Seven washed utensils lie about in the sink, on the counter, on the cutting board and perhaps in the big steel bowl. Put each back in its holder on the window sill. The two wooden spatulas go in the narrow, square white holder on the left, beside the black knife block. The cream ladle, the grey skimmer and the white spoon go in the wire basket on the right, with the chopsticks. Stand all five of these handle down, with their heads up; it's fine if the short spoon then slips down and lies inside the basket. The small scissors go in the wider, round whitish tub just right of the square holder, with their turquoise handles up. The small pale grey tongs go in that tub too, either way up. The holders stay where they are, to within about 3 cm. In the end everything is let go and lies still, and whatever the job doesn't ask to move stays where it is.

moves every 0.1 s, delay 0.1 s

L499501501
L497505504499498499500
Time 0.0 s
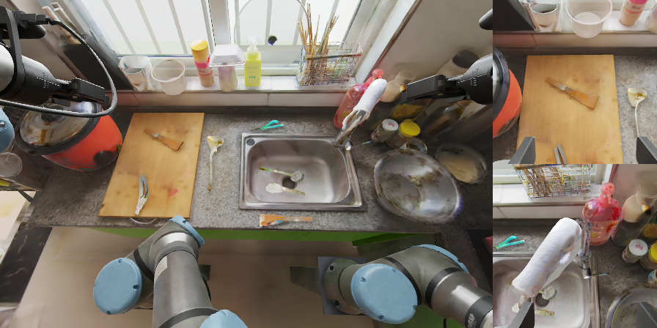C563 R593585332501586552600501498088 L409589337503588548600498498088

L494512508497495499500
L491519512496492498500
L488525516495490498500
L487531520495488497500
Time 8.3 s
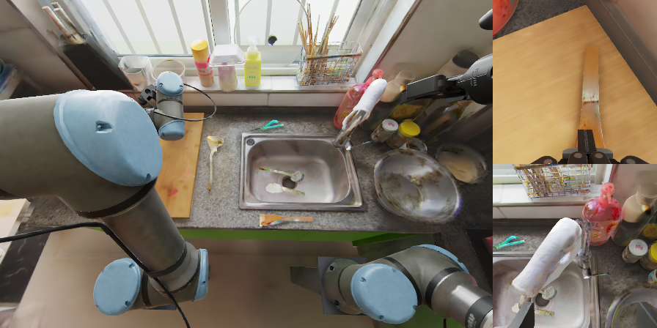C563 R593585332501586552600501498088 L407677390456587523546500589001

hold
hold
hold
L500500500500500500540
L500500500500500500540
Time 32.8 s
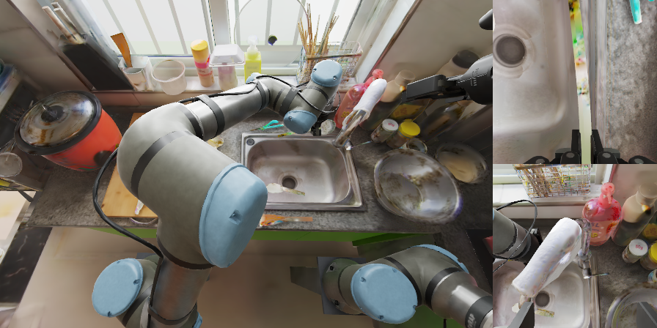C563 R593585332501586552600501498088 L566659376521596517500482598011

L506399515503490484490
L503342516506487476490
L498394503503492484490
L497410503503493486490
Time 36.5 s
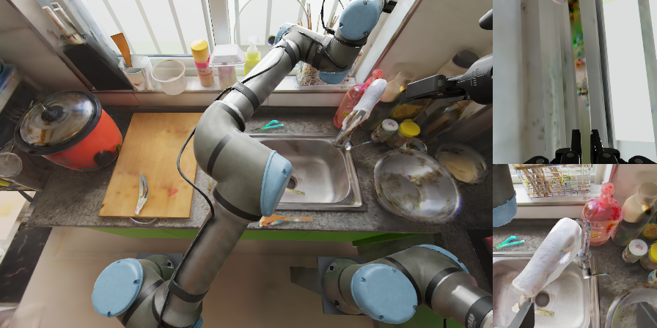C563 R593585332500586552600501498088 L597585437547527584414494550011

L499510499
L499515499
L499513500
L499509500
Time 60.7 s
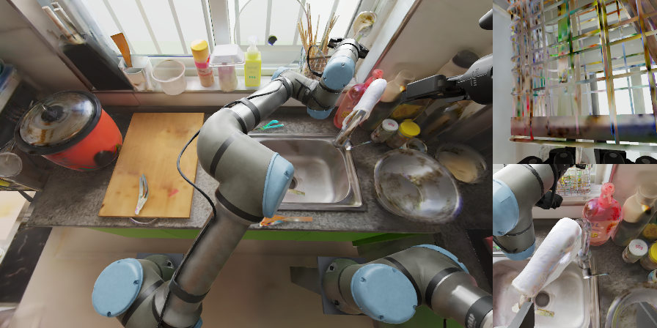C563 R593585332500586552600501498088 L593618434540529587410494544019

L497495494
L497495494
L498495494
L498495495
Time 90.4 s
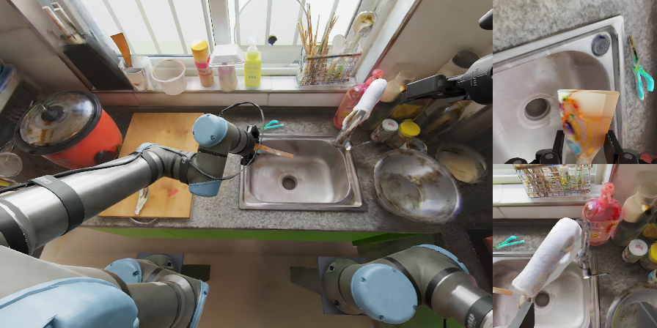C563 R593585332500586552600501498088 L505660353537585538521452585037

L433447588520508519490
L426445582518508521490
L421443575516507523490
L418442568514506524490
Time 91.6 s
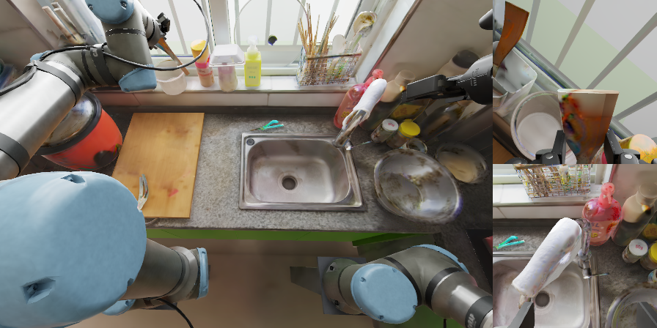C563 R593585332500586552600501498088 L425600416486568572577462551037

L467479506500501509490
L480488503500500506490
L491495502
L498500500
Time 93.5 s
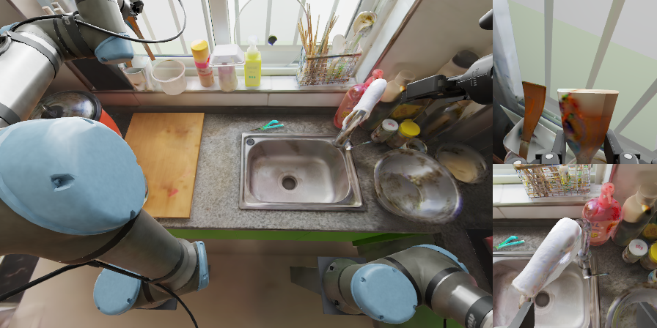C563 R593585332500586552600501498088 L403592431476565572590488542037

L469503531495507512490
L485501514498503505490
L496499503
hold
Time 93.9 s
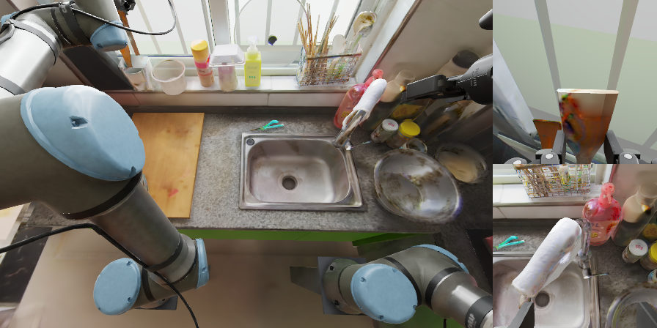C563 R593585332500586552600501498088 L393594441472565570594503534037

hold
hold
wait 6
L500506500
L500512500
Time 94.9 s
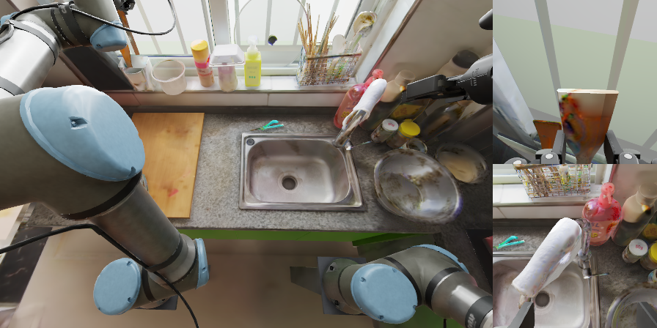C563 R593585332500586552600501498088 L393593441473565571594502534037

L500518500
L500520500
L500519500
L500519500
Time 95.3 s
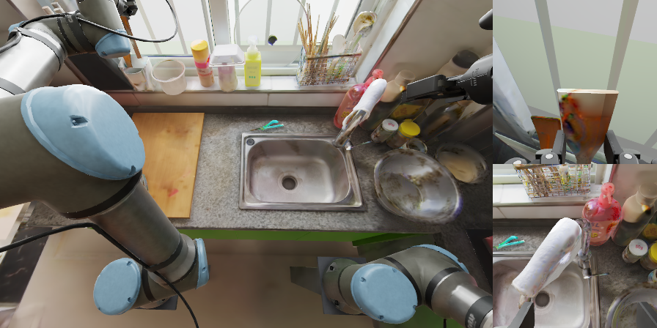C563 R593585332500586552600501498088 L393598441472565571594502534037

L500520501
L500521501
L500521501
L500519500
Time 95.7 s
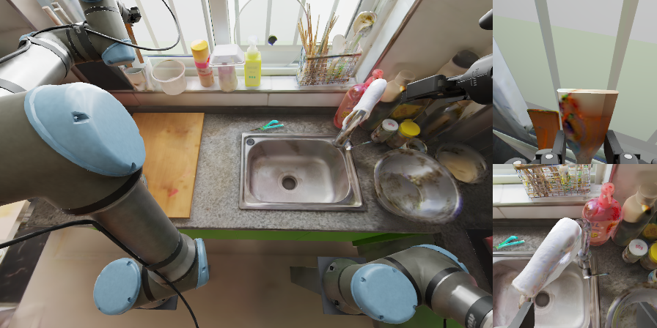C563 R593585332500586552600501498088 L393603441472565571594502534037

L500519500
L500520500
L500521500
L500521500
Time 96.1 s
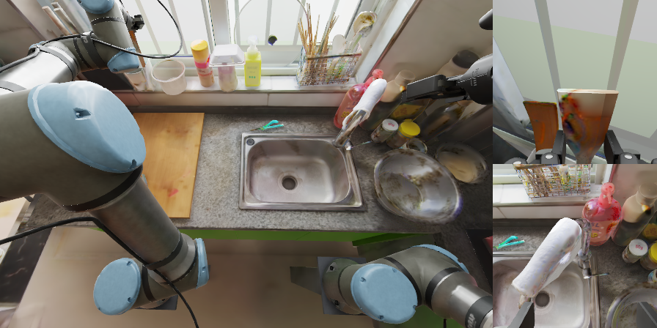C563 R593585332500586552600501498088 L393609441472565571594502534037

L500519500
L500519500
L500520500
L500521500
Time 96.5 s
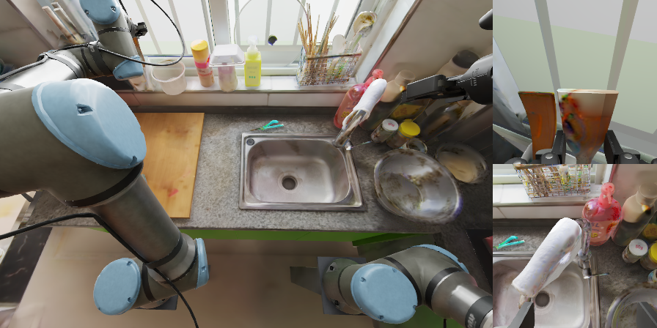C563 R593585332500586552600501498088 L393614441472565571594502534037

L500521500
L500519500
L500515500
L500512500
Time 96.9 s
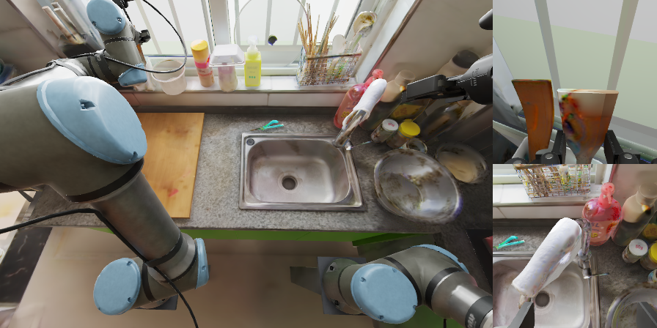C563 R593585332500586552600501498088 L393620441472565571594502534037

L500508500499500500514
L500506500499500500513
L500504500499500500513
L500503500499500500507
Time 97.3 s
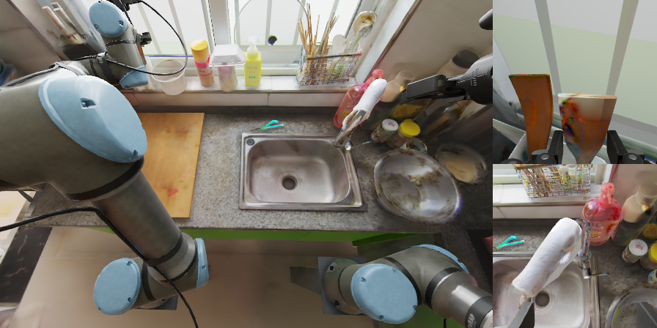C563 R593585332500586552600501498088 L393622441472565571594502534047

L500503500
L500502500
hold
hold
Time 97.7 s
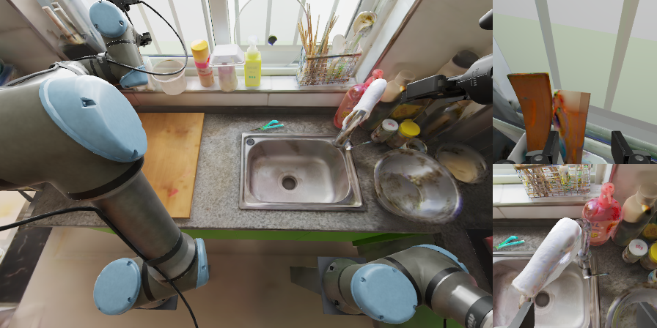C563 R593585332500586552600501498088 L393622441472565570594503534050

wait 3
L502497496
L503492492
L504490490
L504488490
L505489489
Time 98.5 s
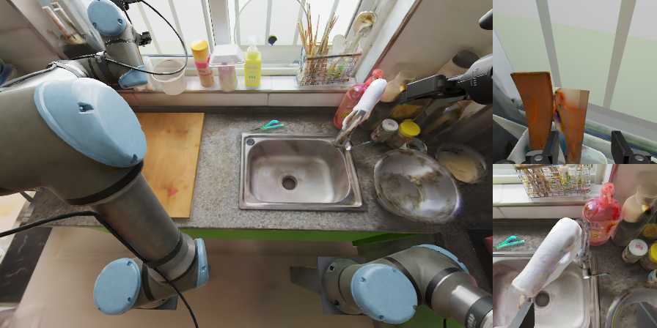C563 R593585332500586552600501498088 L394620439472566570594503534050

L504489489
L504489489
L504489489
L504489489
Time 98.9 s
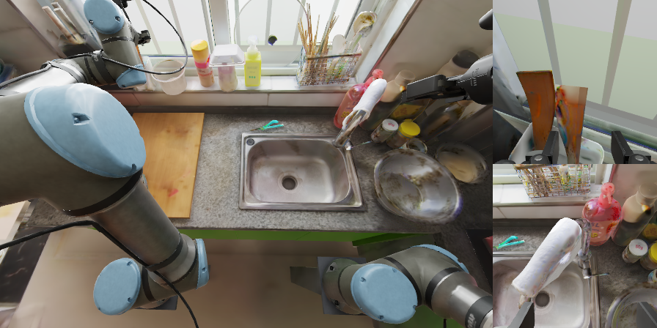C563 R593585332500586552600501498088 L395617435472566570594503534050

L504489490
L504488490
L504489491
L502488494
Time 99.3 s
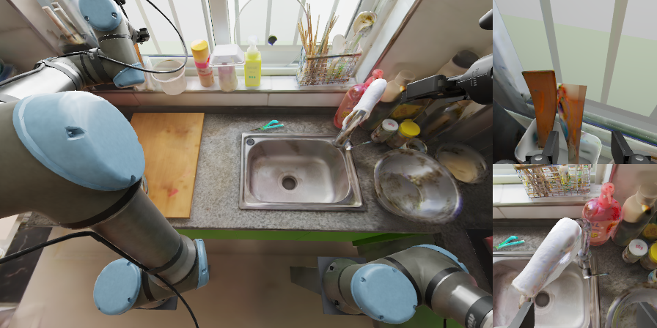C563 R593585332500586552600501498088 L397613432472566570594503534050

L501486496
L500488498
L500493499
L500498500
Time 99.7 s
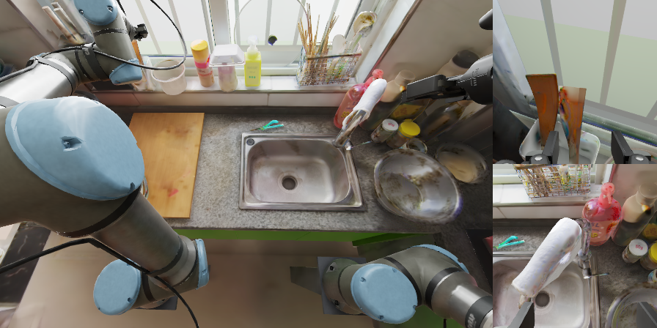C563 R593585332500586552600501498088 L397610431472566570594503534050

L500498499
L500498499
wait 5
L497506495498500500500
L489522478492500500500
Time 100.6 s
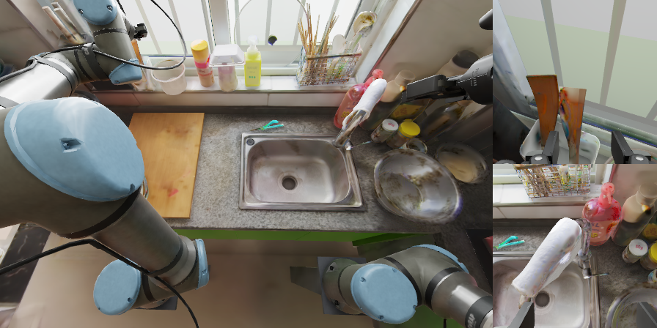C563 R593585332500586552600501498088 L397609430472566570594503534050

L479544453482500500500
L473564425473500499500
L473577400467501497500
L479584378463502495500
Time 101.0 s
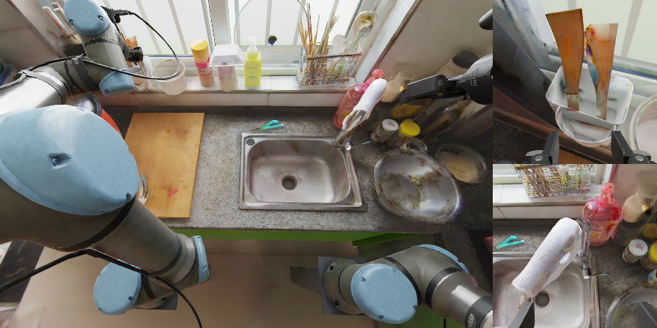C563 R593585332500586552600501498088 L390626411473581552594510533050

L489584363461503492500
L497552410475502494500
L505547407476502491500
L515547396474503488500
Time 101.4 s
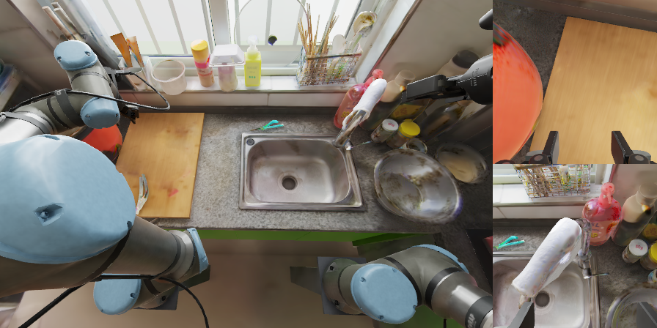C563 R593585332500586552600501498088 L386652371481597516596515525050

L525556364467504484500
L530541384473504485500
L528528411480503487500
L519516445488502491500
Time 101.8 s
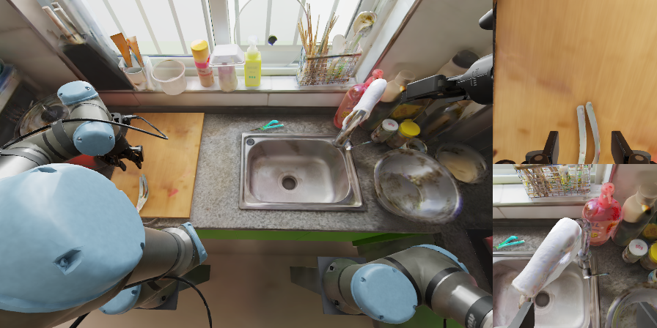C563 R593585332500586552600501498088 L394669329499598482598504517050

L509507476495501496500
L502502494
hold
hold
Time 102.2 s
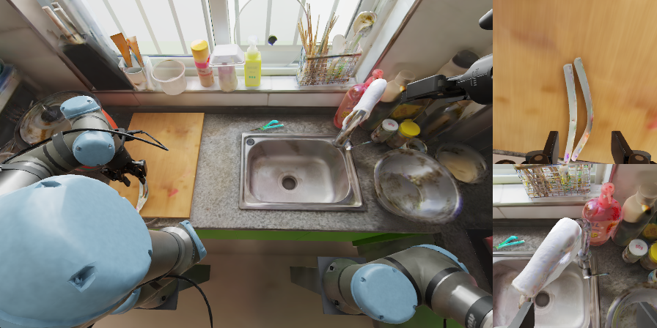C563 R593585332500586552600501498088 L398672319504597475599500515050

hold
L500506499
L500512497
L500512497
L500512497
L500513497
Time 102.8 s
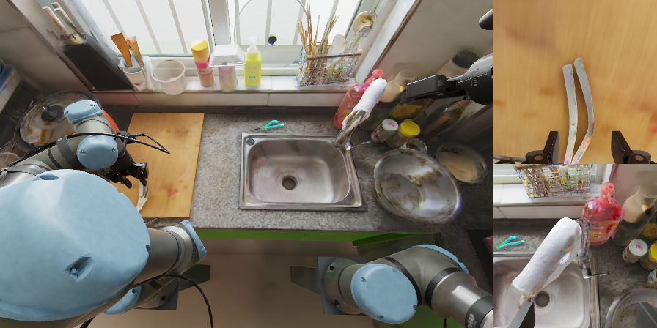C563 R593585332500586552600501498088 L398675318504597475599500515050

L500512497
L500511496
L501513496
L501512496
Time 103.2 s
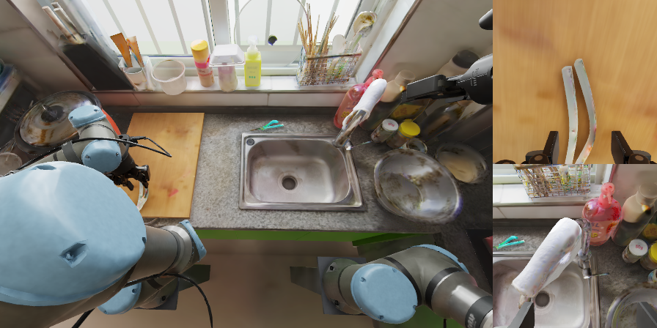C563 R593585332500586552600501498088 L398679317504597475599500515050

L501512497
L500511497
L500512497
L500510497
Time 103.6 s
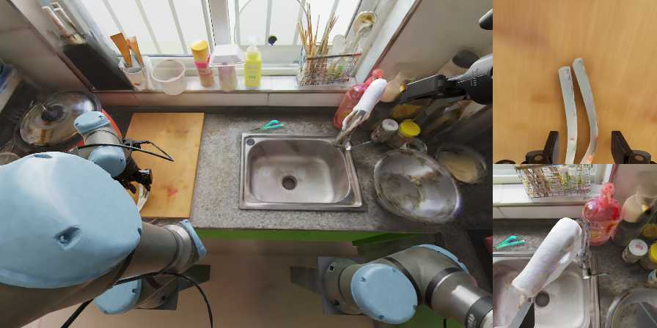C563 R593585332500586552600501498088 L398683316504597475599500515050

L500510497
L500507498
L500504499
L500502500
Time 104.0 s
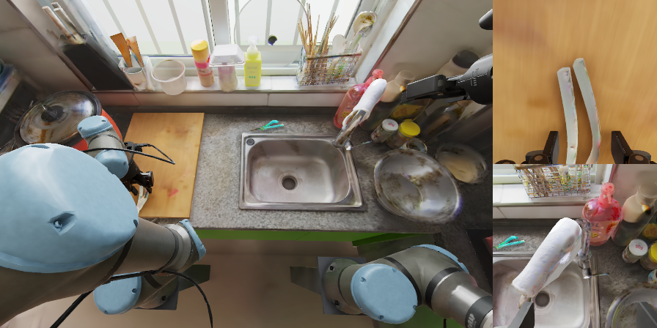C563 R593585332500586552600501498088 L398686315504597475599500515050

hold
hold
L500500499499499500460
L500500499499499500460
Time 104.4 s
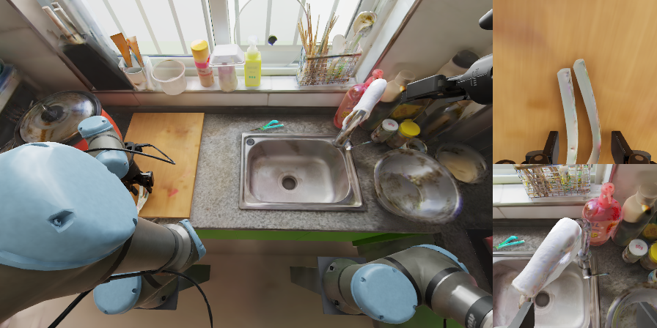C563 R593585332500586552600501498088 L398687315504597475599500515050

L500500500500500500460
L500500501501500500468
L500500501500500500470
L501500500500500500470
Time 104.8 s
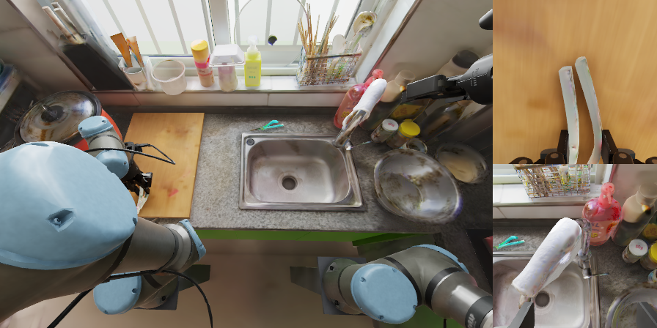C563 R593585332500586552600501498088 L398687315504597474599500516031

L500500500500500500470
hold
hold
hold
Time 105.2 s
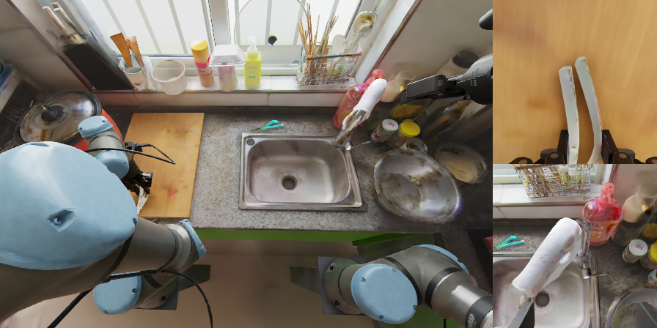C563 R593585332500586552600501498088 L398687315504597475599500516031

hold
L500494499
L500488499
L500483500
L499483502
L499483501
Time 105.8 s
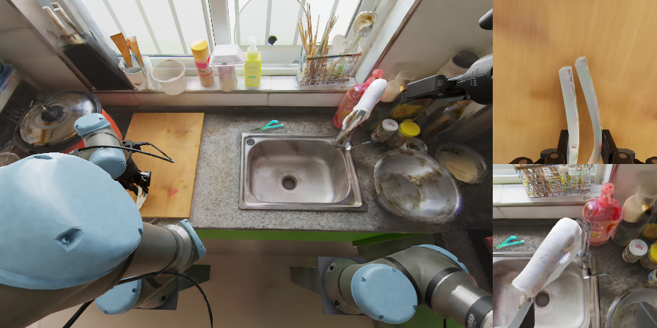C563 R593585332500586552600501498088 L398683314504597474599500516031

L499487501
L500492501
L499497501
hold
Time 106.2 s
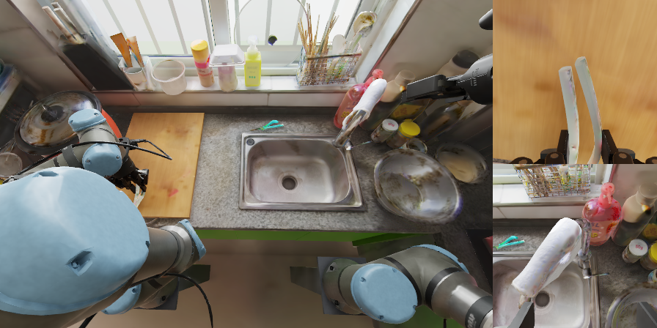C563 R593585332500586552600501498088 L398679315504597474599500516031

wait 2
L497498507501500501490
L491493524505498506490
L482486548510495512490
L477477573517492517490
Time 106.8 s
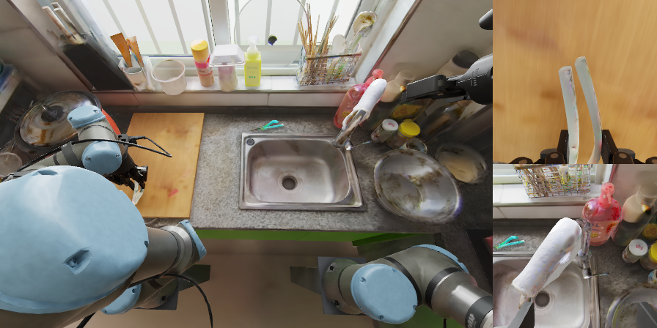C563 R593585332500586552600501498088 L396677320500598478598504518031

L476466595523490519490
L483454612529488519490
L493442622534487518490
L507431626538486514490
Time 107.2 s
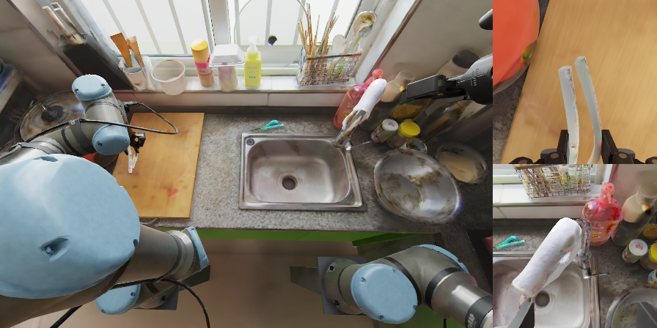C563 R593585332500586552600501498088 L389664355478597507592518534031

L520423623541487510490
L533418614542488504490
L543419599541490500490
L548423583538492496490
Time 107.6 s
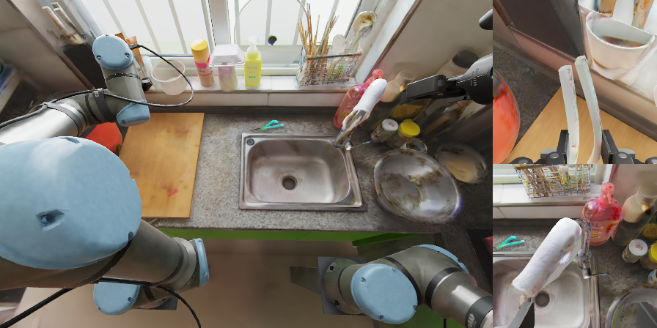C563 R593585332500586552600501498088 L397635398464579549583504555031

L546434564532494495490
L538449545525496494490
L525469526515498496490
L511487511507499498490
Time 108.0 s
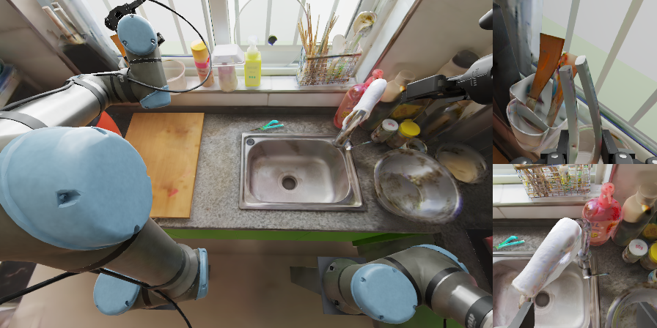C563 R593585332500586552600501498088 L412612420463558573578477558031

L503498503
hold
L500502500
hold
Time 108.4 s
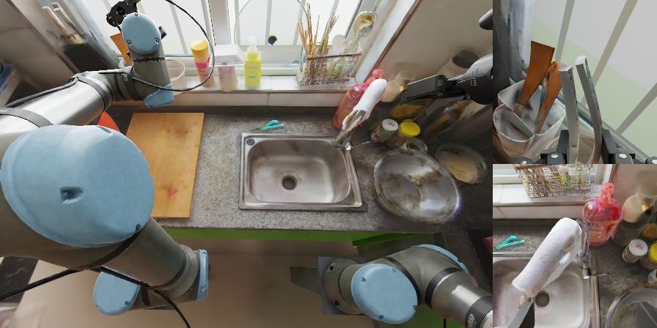C563 R593585332500586552600501498088 L414610422463555575578474557031

hold
L500505505
L500508510
L501510514
L501508513
L501507510
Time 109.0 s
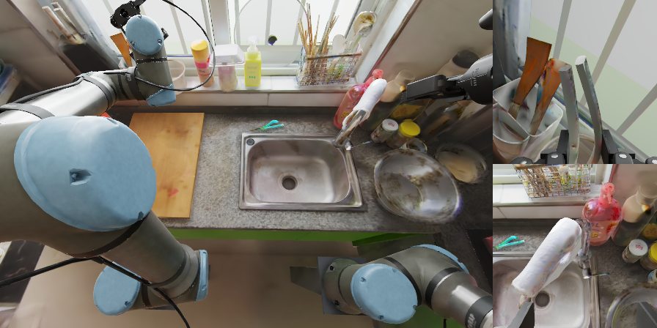C563 R593585332500586552600501498088 L414613425463555575578474557031

L500507510
L500509510
L500511512
L500511511
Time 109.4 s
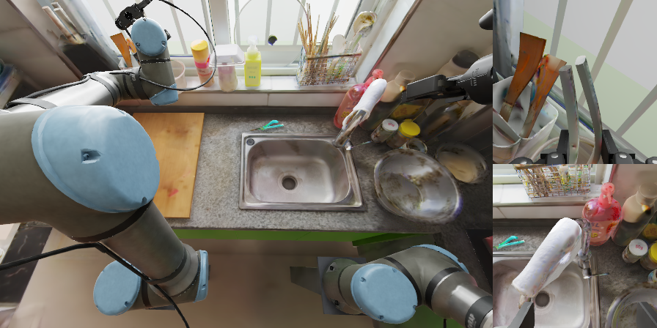C563 R593585332500586552600501498088 L414616429463555575578474557031

L500508509
L500510505
L500512502
L500516501
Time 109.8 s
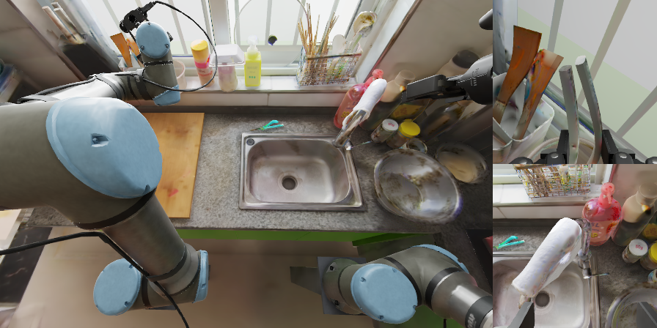C563 R593585332500586552600501498088 L414620432463555575578474557031

L501516501
L501513501
L500513500
L500514500
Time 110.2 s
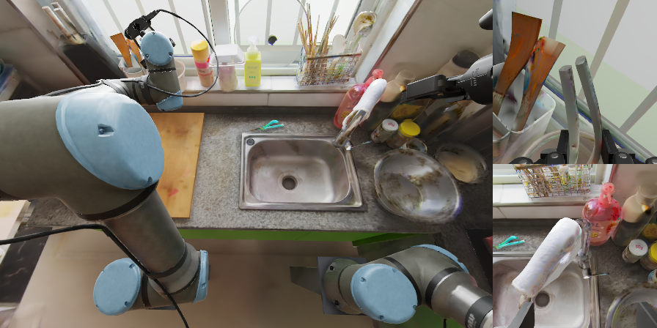C563 R593585332500586552600501498088 L414625432463555575578474557031

L500517500
L500517500
L500514499
L500513500
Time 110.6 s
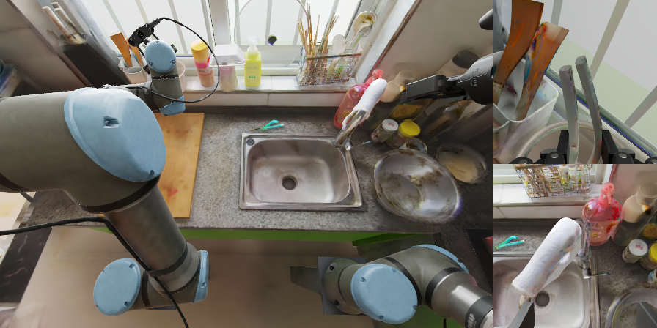C563 R593585332500586552600501498088 L414631432463555575578474557031

L500514500
L500517500
L500517499
L500513500
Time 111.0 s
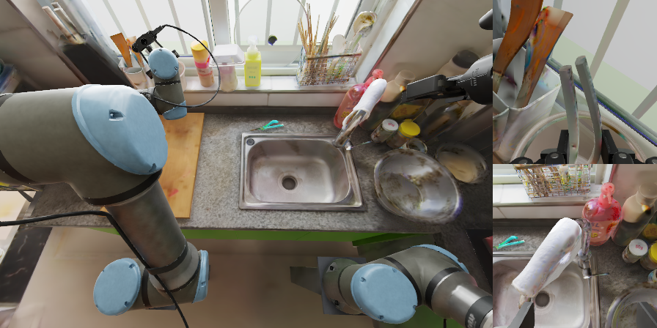C563 R593585332500586552600501498088 L414636432463555575578474557031

L500509500
L500506500
L500504500500500500514
L500502500499500500513
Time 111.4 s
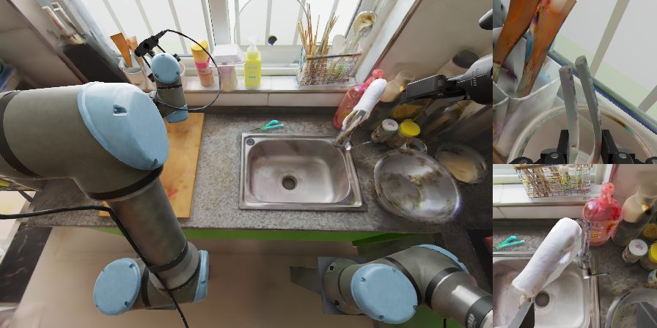C563 R593585332500586552600501498088 L414639432463555575578474557031

L500500500500500500513
L500500500500500500507
hold
hold
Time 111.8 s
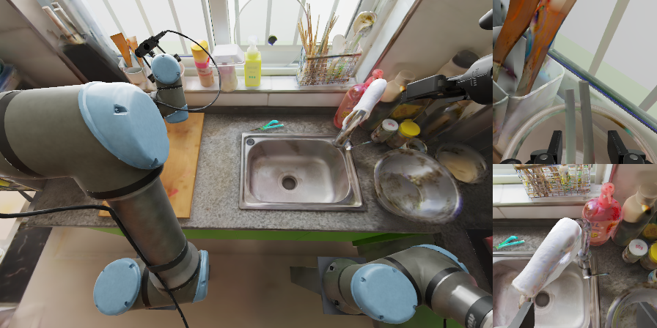C563 R593585332500586552600501498088 L414640432463555575578474557044

hold
hold
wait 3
L502496495
L504493491
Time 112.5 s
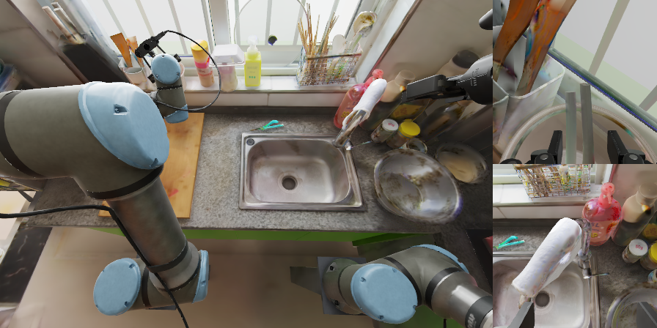C563 R593585332500586552600501498088 L414640432463555575578474557043

L506489488
L506488489
L506487489
L505488489
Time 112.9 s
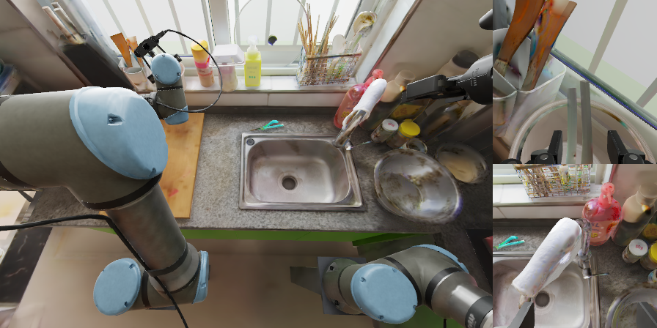C563 R593585332500586552600501498088 L416637428463555575578474557043

L504486492
L502484495
L501487498
L500492500
